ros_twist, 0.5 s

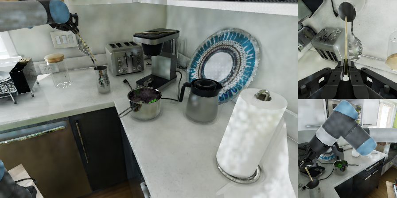R 349 578 384, 42 54 -72, -90 17 -40, 6. Camera 354 -481 540, 30 80 -52, 93 -37 -2

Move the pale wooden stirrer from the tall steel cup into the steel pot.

twist: {linear: {x: 0.124, y: -0.219, z: -0.073}, angular: {x: -0.01, y: -0.34, z: 0.60}}
gripper: {position: 0.000}
